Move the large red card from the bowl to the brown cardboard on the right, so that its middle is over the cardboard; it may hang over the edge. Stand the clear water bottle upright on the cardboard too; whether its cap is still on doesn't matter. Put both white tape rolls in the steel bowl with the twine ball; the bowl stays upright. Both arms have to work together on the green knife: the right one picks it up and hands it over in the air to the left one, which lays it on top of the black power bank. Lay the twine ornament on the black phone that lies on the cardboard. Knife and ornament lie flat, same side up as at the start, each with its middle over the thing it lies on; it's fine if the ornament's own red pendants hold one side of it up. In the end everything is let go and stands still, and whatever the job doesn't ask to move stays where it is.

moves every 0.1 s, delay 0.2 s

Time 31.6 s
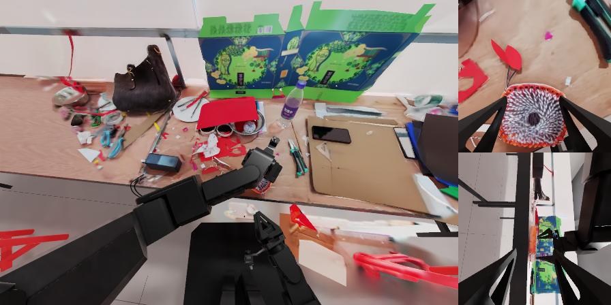C560 R523638267454499589500400499060e570594171 L532636310519594528583500444085e451597271

L500500507e502492511
L500500506e501493510
L501499505
L500498504
L500498504
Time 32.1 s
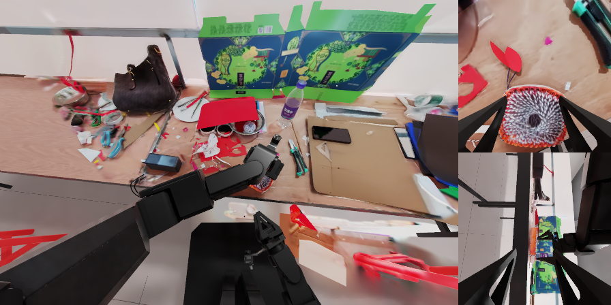C560 R523638267454499589500400499060e570594171 L533636312518595527583500444085e453595274

L500498504
L500499503
L500499503
L500499503
L500494503
L500490503
L504486511501495500500
L509483520502491498500e514488517
L515489525502490497500e519487518
L518495527504492498500
L512509513501495499500
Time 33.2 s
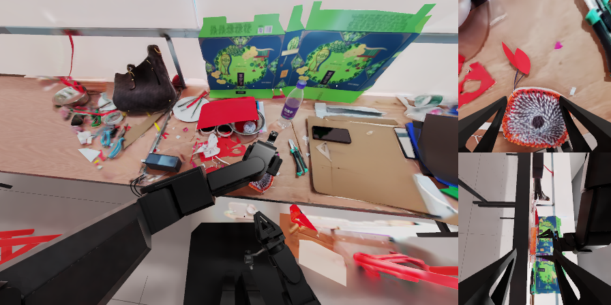C560 R523638267454499589500400499060e570594171 L532635316515595528588501452085e454594276

L506515504
L501515500
L503513497e503499500
L502504492e499498501
L498497489
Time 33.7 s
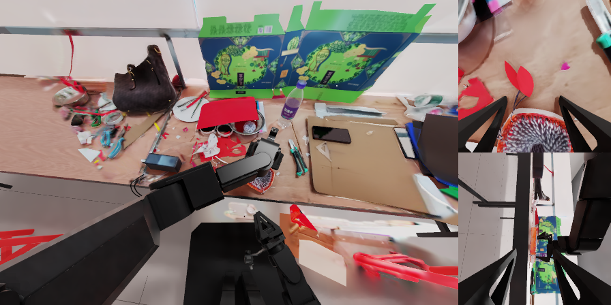C560 R523638267454499589500400499060e570594171 L535640322513594531590501457085e459593278

L495495482
L490496477
L488498474
L490498474
L494498482
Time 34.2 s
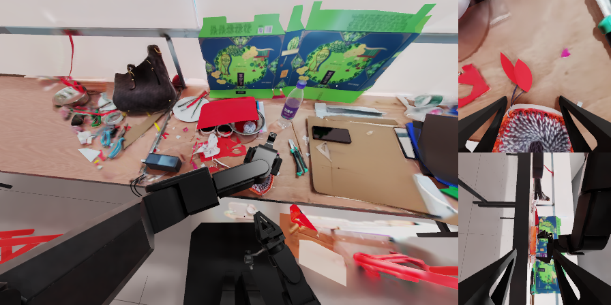C560 R523638267454499589500400499060e570594171 L533641316513594532591501458085e456594277

L495498484e491498500
L494497486e491497502
L493497487
L494497491
L496497493
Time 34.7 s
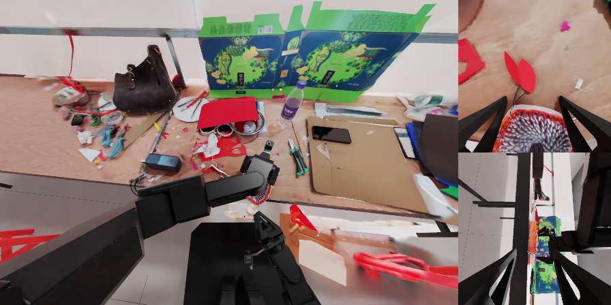C560 R523638267454499589500400499060e570594171 L529641308514594531590500457085e452595274

L497497491
L497498490e495497502
L496498489e494496503
L495498490
L496498495
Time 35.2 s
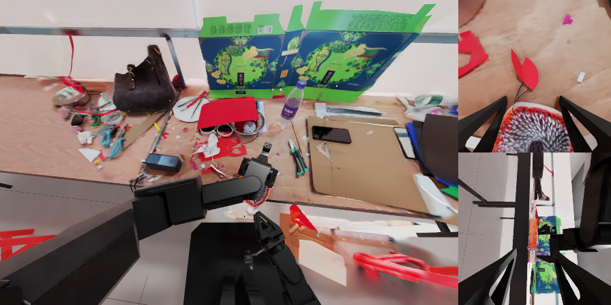C560 R523638267454499589500400499060e570594171 L528641305515594532591500458085e449595274

L498498498
L499497499
L499497500
L499497500
L499497499
L499498499
hold
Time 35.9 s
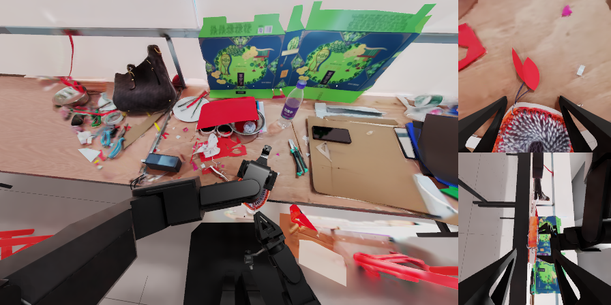C560 R523638267454499589500400499060e570594171 L527641303515594531590500457085e448595274

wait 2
L501488503505503498500
L503478505509506495500
R498499506 L502464510514511492500
R495499512 L500455513517514490500
R491499520501500500491 L490455513516517491500
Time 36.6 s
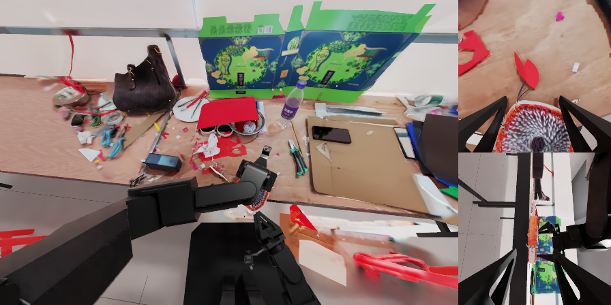C560 R523638268454500589500400500060e570594171 L527637303520591536588500452085e444594274

R487498524501500500491e500512520 L482459510514519493500
R487499522500500501492e503511519 L471461512513521495493
R488498516 L465461513513523496493
R498501507500499499460 L461459517514522496492
R500501501500500499460 L460459517514522496500
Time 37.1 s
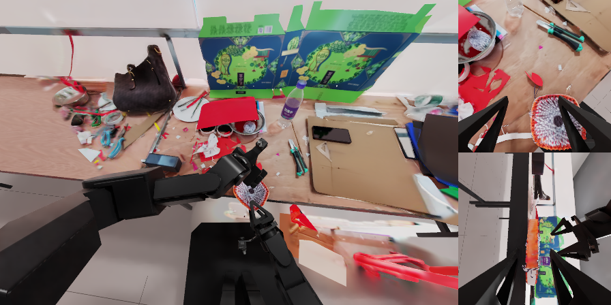C560 R518638277455499589501400499049e569598178 L519620306546578543564505424080e422583277

R500500499500500500466 L462460516514523496494
R500500499500499500480e509500503 L460461517514523497500
R500500499500499500481e510500504 L460461519514522497495
R500499499500499499481 L459464521514521498500
R502499501 L463472521512516499500
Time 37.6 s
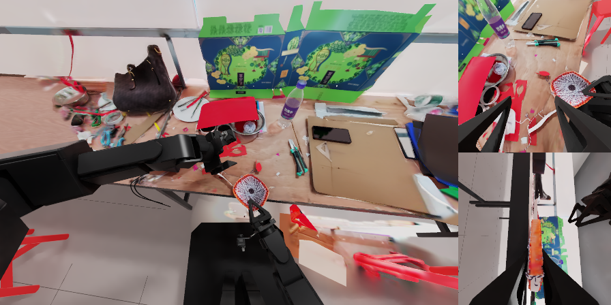C560 R517639278455499589501400499020e569599179 L501603309570564531524520405070e395557275

R501497500 L469477521511512499500
R500497500 L485486514506506499500
R500498500 L494493512
R500498500 L501496505
R500498500 L502496504
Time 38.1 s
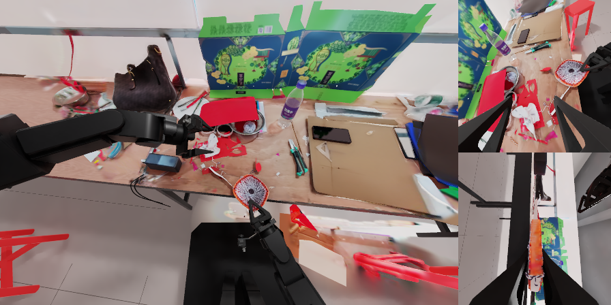C560 R518639278454500589500400500020e571599180 L487593314578558521501533406068e385541271

R500498500 L502496504
R499497501 L502496504
R499497500 L502496504
R500498500e504499502 L501497503
R500498500e504500502 L501498502
R500498500 L501498501
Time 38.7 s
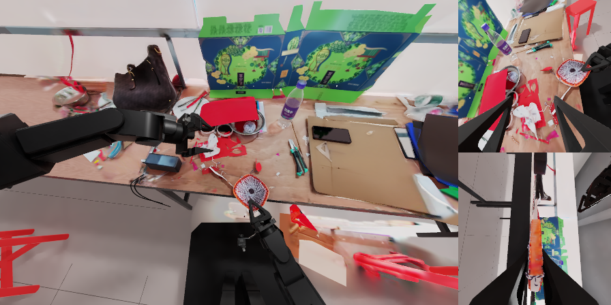C560 R518639278455500589500400500020e571599180 L487593315578558522501534406068e385541271

R502498501 L501498501
R501498501 L501498500
R501498501 L501498500
hold
L501498500
L501498500
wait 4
R504485504
R508472508
R515450512
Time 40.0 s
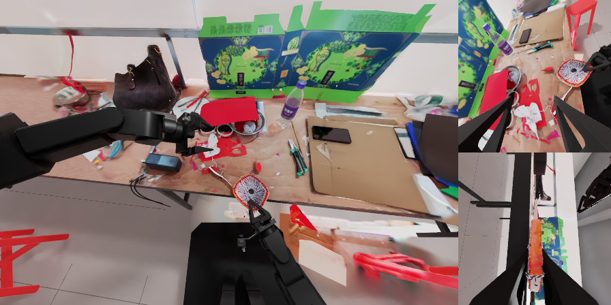C560 R518639279455501589500400501020e572599180 L487593315578558522502534406068e385541271

R518440514
R523433517504501500490
R526431519505501501490
R540444517504500500490e534490501
R553456514503500499490e545486504
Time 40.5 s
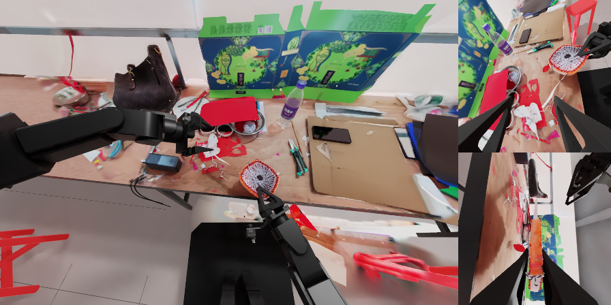C560 R525618286454502589500400502020e579595176 L487593315578558522502534406068e385541271

R565477512502500497490
R568488511502501498490
R570499509501501497490
R573505509500501496490
R575513509497502496490
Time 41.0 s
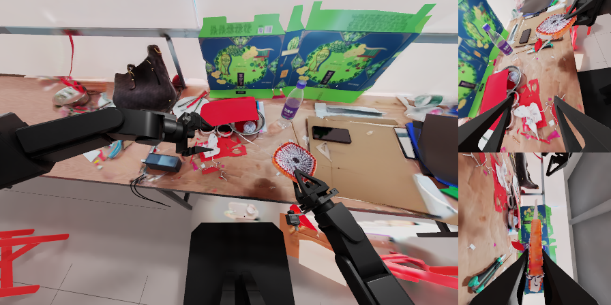C560 R551601292453497588503400499020e598589178 L487593315578558522502534406068e385541271

R576514508497502496490
R576512509497502497490e536475511
R578513510497503497490e534476514
R575512517496503495490
R575511524495504496490
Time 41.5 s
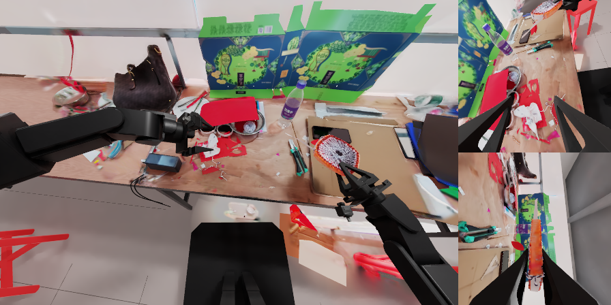C560 R584601297452496588503400498020e616579183 L487593315578558522502534406068e385541271

R568506537495503495490
R565506545493504494490
R554504554492504495490
R544505558491503495490
R532505563490502495490
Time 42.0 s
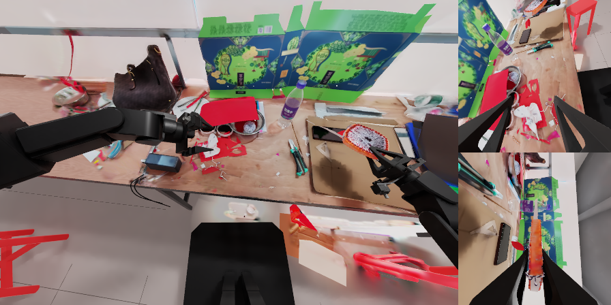C560 R614602314454507588497400506020e629573199 L487593315578558522502534406068e385541271

R528505565490503494490
R525504566490503493490
R525505566489503495490
R523505555491503496490
R521505546493504496490
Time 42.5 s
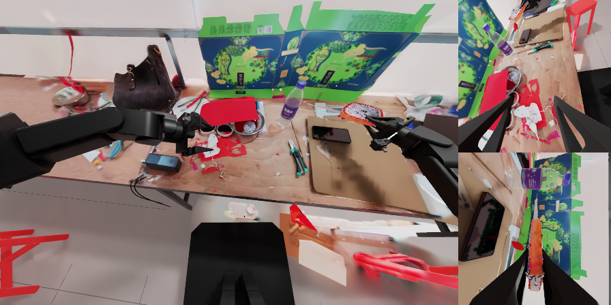C560 R624602346456525586489403522020e634571228 L487593315578558522502534406068e385541271

R511513522494503499490
R504516506496503501490
R503513497497502501490
R503511496
R503509497
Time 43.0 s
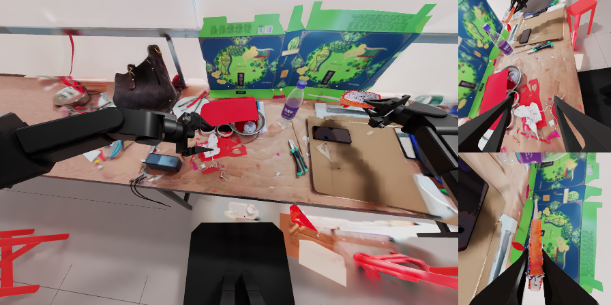C560 R629601361459532585485405528020e633568246 L487593315578558522502534406068e385541271

R503509497
R502508498
R500505499
hold
hold
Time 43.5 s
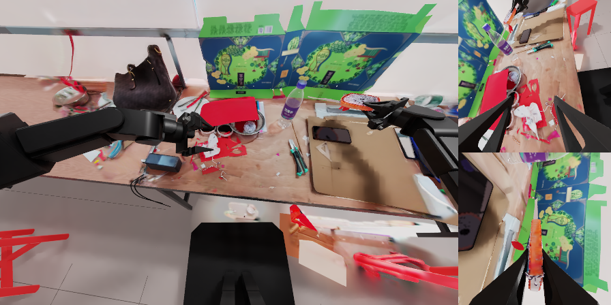C560 R630603361460533585486406530020e633569246 L487593315578558522502534406068e385541271

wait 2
R499507499
R499515497
R496526493
R494531489
R487524480
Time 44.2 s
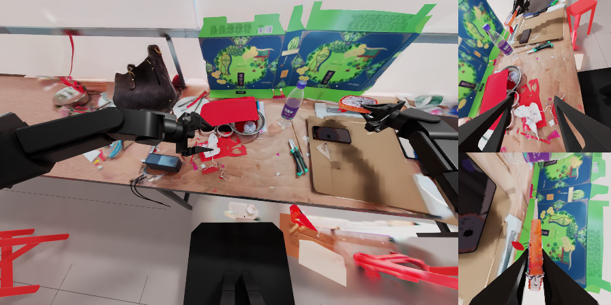C560 R630607360460533586486406530021e632570245 L487593315578558522502534406068e385541271

R483515474
R479512470
R482512473
R488507481
R490498490
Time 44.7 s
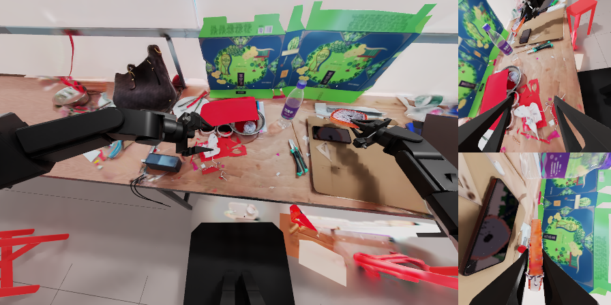C560 R623619349461535585486406531020e630575237 L487593315578558522502534406068e385541271

R492493495504499500490
R492496495503499500490
R492500494
R492498496
R493496498
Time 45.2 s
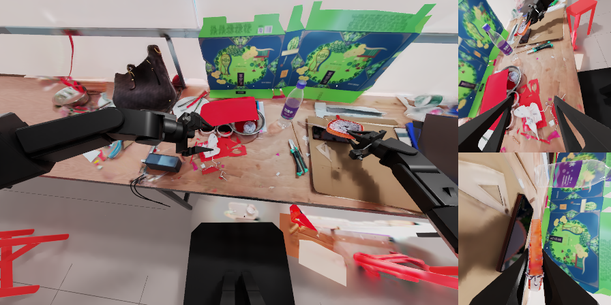C560 R621624343461536585485407533020e630577231 L487593315578558522502534406068e385541271

R494496499
R495497499
R496498498
R497498499
R498496501
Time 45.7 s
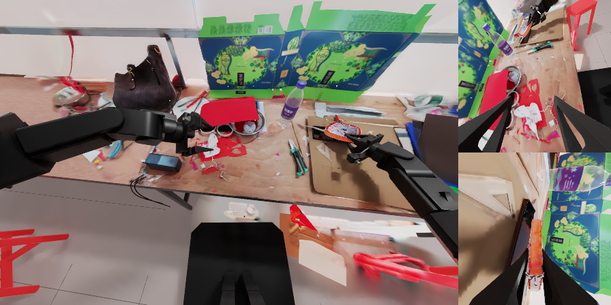C560 R620626340460535585485406532020e630577230 L487593315578558522502534406068e385541271

R498495502
R498495502
R498495502
R498494502
R499495502
R499495501
R499496501
R498496501
R498497501
R499497501
hold
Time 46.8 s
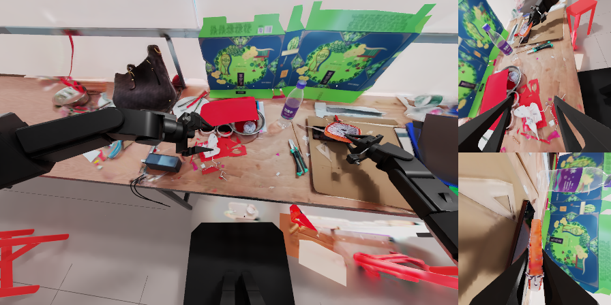C560 R620626340460534585485406531020e629578229 L487593315578558522502534406068e385541271

hold
R500499500500500500540
R500499500500500500540
R500499500500500500540
R500499500500500500522
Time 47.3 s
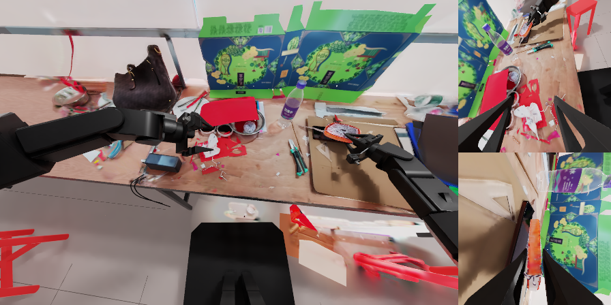C560 R619626340460534585485406531036e629578229 L487593315578558522502534406068e385541271

R500499500500500500508
hold
hold
hold
hold
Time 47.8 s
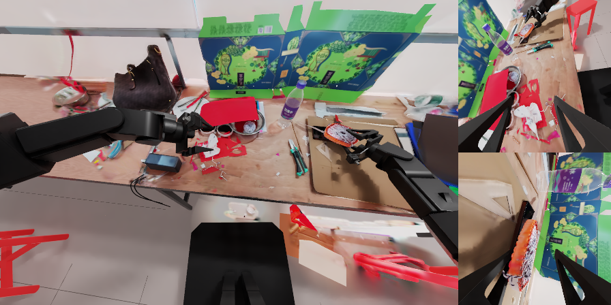C560 R619626340460534585485406531067e630578229 L487593315578558522502534406068e385541271

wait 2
R502497496
R504496491
R507494485
R510493483
R510491489
R508491492
R506492491
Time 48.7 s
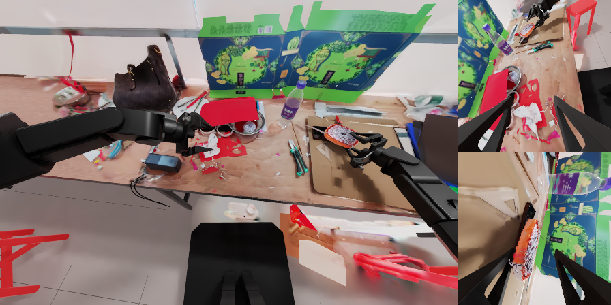C560 R621625335460535585485406531067e631576225 L487593315578558522502534406068e385541271

R507494489
R507494491
R505494496
R505494496
R505494494
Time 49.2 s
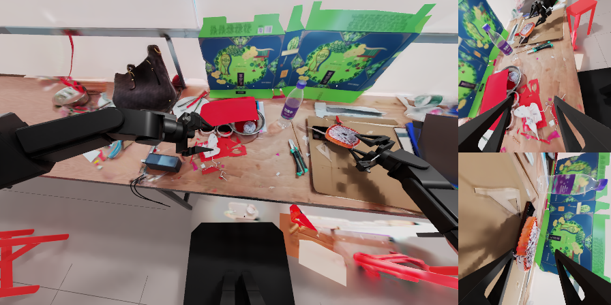C560 R623623332460535585485406531067e632574221 L487593315578558522502534406068e385541271

R506494492
R506495494
R504495497
R503496499
R503497499
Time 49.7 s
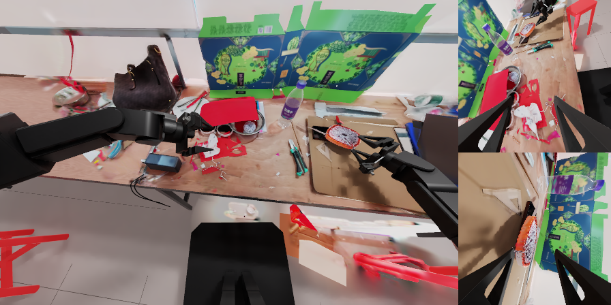C560 R624622330460534585485406531067e633573219 L487593315578558522502534406068e385541271

R503497499
R503498499
R502498499
hold
hold
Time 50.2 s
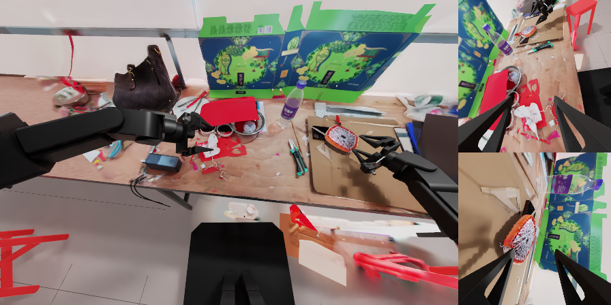C560 R624622330460534585485406531067e634572219 L487593315578558522502534406068e385541271

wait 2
R496485498
R492471496
R480456500500503506500
R468450505500507513500
R458462508500507518507
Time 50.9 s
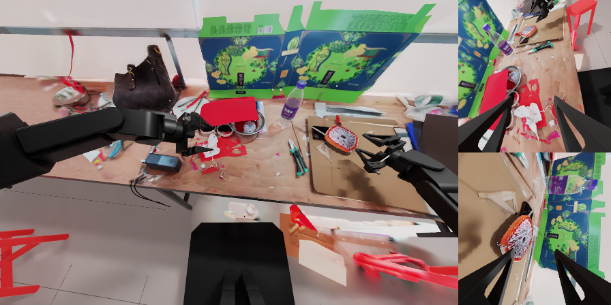C560 R624616328462535586489406534067e635570216 L487593315578558522502534406068e385541271

R458476510499509521507
R461492513498513523509
R460493516499514525505
R461492517499515526507
R461493517499515526505
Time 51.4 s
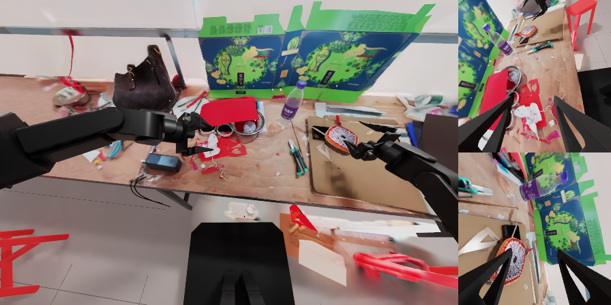C560 R608606332471530591528412538076e630576213 L487593315578558522502534406068e385541271

R461494517498515526508
R461494518498515526505e452538514
R462493518499515526507
R461494517498515526505
R459496517497515527507
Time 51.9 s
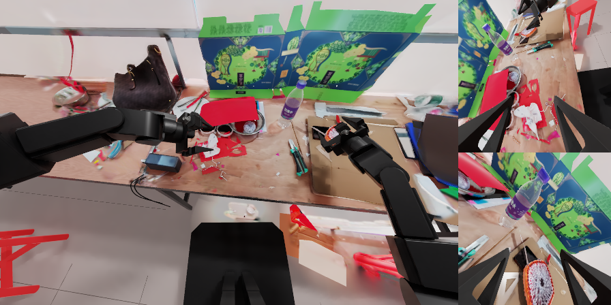C560 R591606339486527595573438528085e608596217 L487593315578558522502534406068e385541271

R460494518498516527505
R462493518498516527508
R461494517498515527506
R467494515498513523506
R472495513499510519500
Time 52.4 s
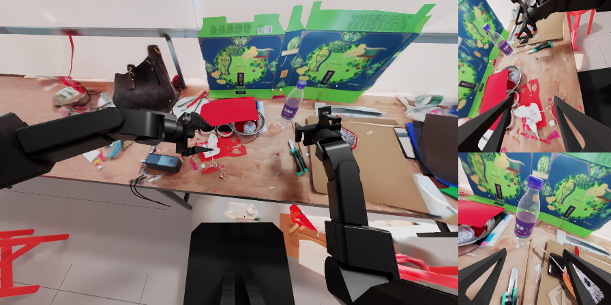C560 R574606346502531595598479505096e579609224 L487593315578558522502534406068e385541271

R485497508499506510500e482500511
R493500504499502504500e498499505
R497500503
R498501503
R498501502
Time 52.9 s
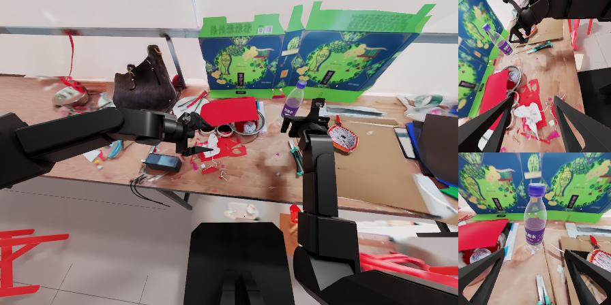C560 R566604349507534594600500492099e564611230 L487593315578558522502534406068e385541271

R498501502
R498501502
R498501502
R498501502
hold
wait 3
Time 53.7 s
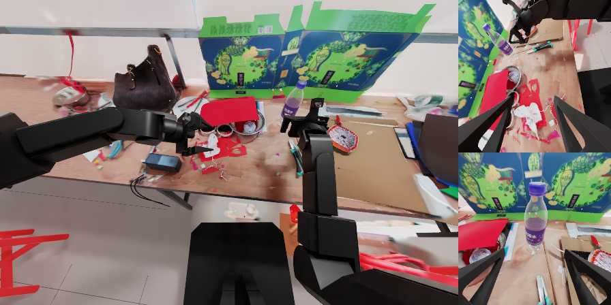C560 R566605350507534594600500492099e564611231 L487593315578558522502534406068e385541271

R500502509
R501506519
R503510529
R505514533e517493530
R506513524e518494522
R505513520498499498500
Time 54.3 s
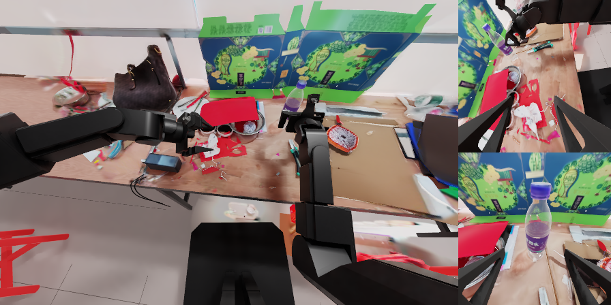C560 R565607358507533594600502493099e564610237 L487593315578558522502534406068e385541271

R503510519
R502510520
R503506517
R503506510
R503506507e510496507
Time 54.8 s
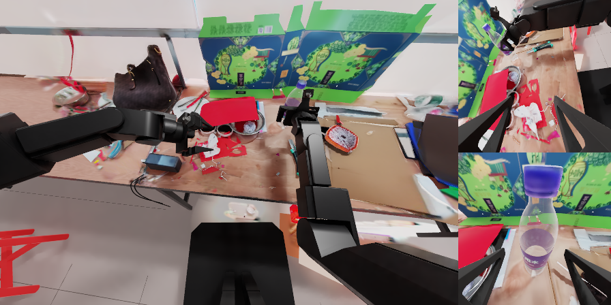C560 R567611369506533594600501493099e569608247 L487593315578558522502534406068e385541271

R503504507e510496507
R504503508
R504502507
R503502507
R503503507
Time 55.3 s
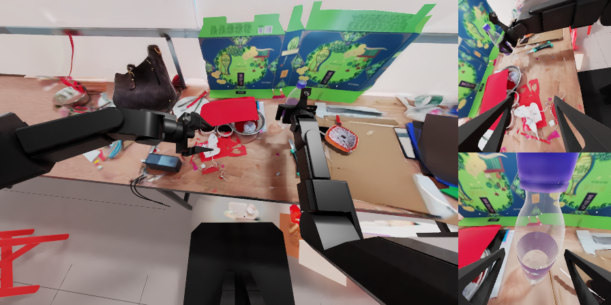C560 R567613373506534594600501493099e571606251 L487593315578558522502534406068e385541271

R503501505
R503501502500500499460
R503500500500500499460
R503500499500500499460
R503499500500500499460
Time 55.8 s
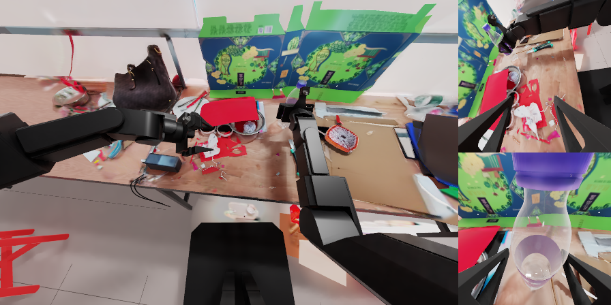C560 R567614375506534594600501493076e571605253 L487593315578558522502534406068e385541271

R503499500500500500460
R503499500500500500460
R503499499500501500460
R501499499
hold
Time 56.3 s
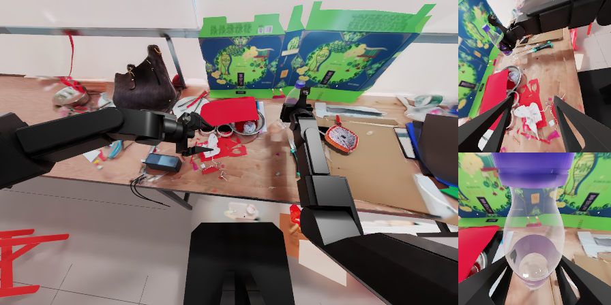C560 R568614375506534594600500493060e572605253 L487593315578558522502534406068e385541271

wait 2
R501486498
R502473497
R508453494
R514437492504501499490
R537443487505505499490
R553456483506507500490
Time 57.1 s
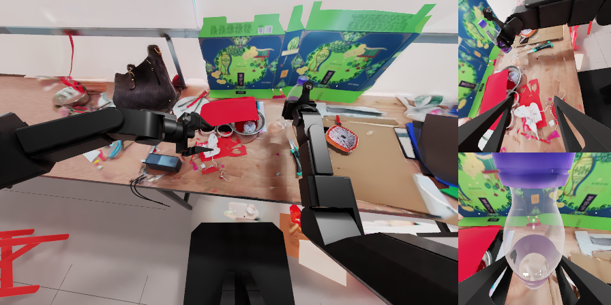C560 R569607373506539592600500493060e573605253 L487593315578558522502534406068e385541271

R566475480504509499490
R568489477502510499490
R566495477501510500490
R565493478501509499490
R566490479502509499490
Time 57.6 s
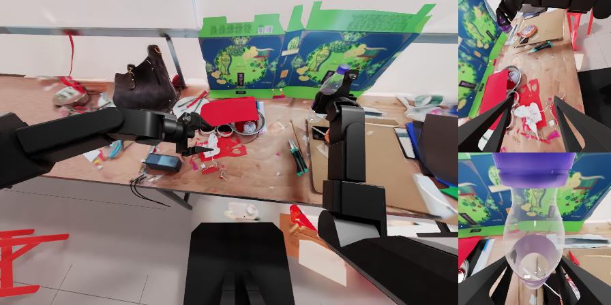C560 R595596365518535592598501480060e583604248 L487593315578558522502534406068e385541271

R568491479502510499490
R567495478501510499490
R567499478500510500490
R568503478499510500490
R568502479499510500490
